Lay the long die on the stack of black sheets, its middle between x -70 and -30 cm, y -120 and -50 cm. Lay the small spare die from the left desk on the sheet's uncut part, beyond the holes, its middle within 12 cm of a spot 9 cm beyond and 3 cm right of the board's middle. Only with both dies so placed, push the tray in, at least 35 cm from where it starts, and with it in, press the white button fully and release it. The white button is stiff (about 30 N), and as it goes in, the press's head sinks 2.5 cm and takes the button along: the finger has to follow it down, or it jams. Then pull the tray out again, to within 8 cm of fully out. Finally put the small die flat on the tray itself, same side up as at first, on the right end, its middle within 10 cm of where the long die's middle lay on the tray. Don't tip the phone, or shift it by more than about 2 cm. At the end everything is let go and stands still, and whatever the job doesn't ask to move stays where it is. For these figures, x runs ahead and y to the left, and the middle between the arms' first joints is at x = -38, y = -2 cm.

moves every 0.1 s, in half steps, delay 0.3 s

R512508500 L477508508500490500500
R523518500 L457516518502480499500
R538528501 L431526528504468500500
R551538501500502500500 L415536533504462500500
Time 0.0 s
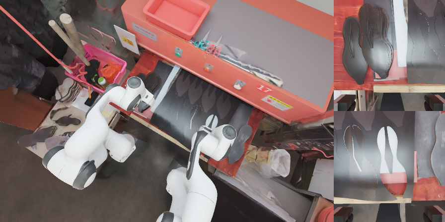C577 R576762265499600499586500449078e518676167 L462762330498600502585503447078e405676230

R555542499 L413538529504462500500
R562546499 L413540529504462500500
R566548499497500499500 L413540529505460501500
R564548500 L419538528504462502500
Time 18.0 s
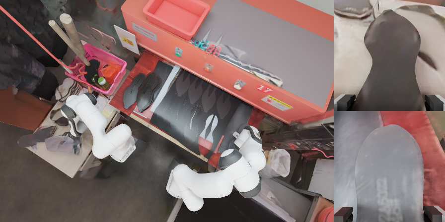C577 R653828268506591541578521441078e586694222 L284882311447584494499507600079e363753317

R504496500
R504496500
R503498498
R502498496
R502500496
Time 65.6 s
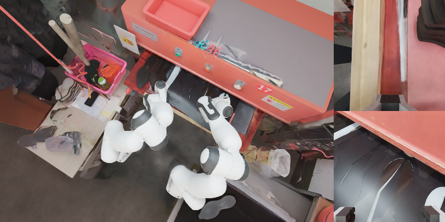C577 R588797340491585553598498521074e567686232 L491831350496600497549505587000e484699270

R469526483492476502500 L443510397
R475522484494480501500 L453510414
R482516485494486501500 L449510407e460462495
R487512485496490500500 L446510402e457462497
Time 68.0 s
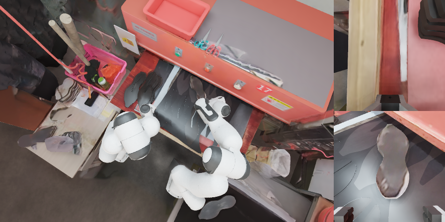C577 R581804338481587546593500537077e570687232 L467832308497600494549506587000e466682262

L496500493
L497500495
hold
hold
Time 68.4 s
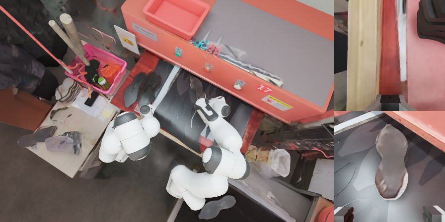C577 R581803338481587546593500537077e570687232 L466832307497600496550505586000e466682262

hold
hold
L500500504
L500500504
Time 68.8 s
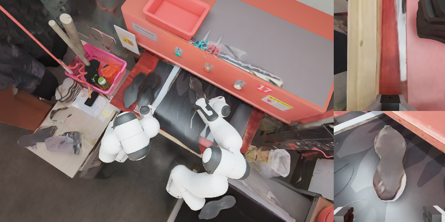C577 R581803338482587546593500537077e570687232 L466832306497600495550506586000e466682262

L502500503
L502500503
L502500503
R500508507508500502500 L502500503
R497516515517500506500 L502500503
R498532524530500513500 L502500503
R501552534541500516500 L502500503
R509578532537502513500 L502500503
R514598529530504513500 L502500503
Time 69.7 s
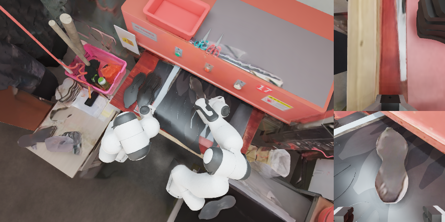C577 R579803338480584549593500538077e575690231 L466832306497600495550506586000e466682262

R513592527521504509500 L502500503
R510574529515502505500 L502500503
R505548536513502502500 L502500503
R503530542509502499500 L502500503
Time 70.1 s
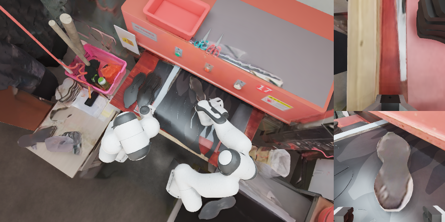C577 R578813339475577559593501538077e589702229 L466832306497600495550506586000e466682262

R502520547508502498500 L502500503
R498516549507502496500 L502500503
R497518550504502495500 L502500503
R498522549504502495500 L502500503
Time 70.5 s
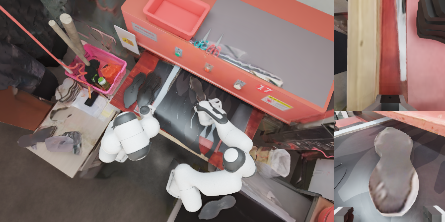C577 R578818342473574561593503538077e595710231 L466832306497600495550506586000e466682262

R499526547 L500500504
R497528548
R499530538
R495530535
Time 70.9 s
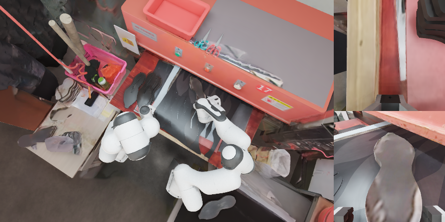C577 R576816348473574562592500539077e593711235 L466832306497600495550506586000e466682262

R498532533
R502532531498506501500
R505532525498506501500
R505532525
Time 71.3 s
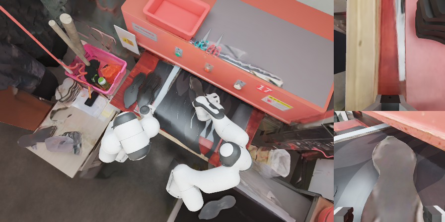C577 R574816352474573563592499540077e592712238 L466832306497600495550505587000e465682262

R502532524
R502534527
R501534525
R503534521
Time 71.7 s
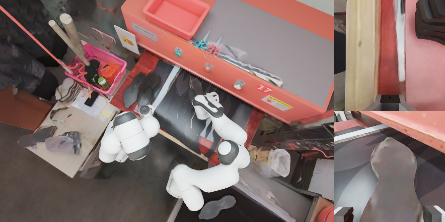C577 R574816354474573563592499539077e590712240 L466832307497600495550505586000e465682262

R504534516
R505534513
R506534510
R506532510
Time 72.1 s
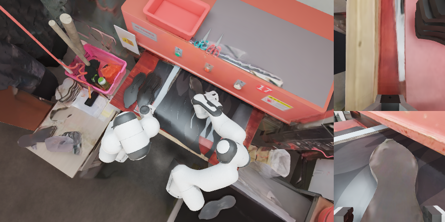C577 R573817356475573563592498539077e589713242 L466832307497600495550505586000e465682262

R505532509
R504532507
R504532507
R503532505
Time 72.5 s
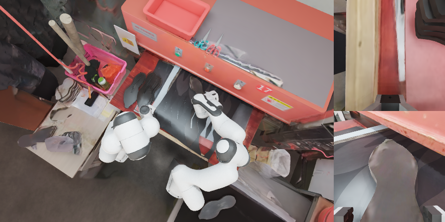C577 R573817357475573563592498539077e589713242 L466832307497600495550505586000e466682262

R504532502
R503532501
R503532501
R503532501
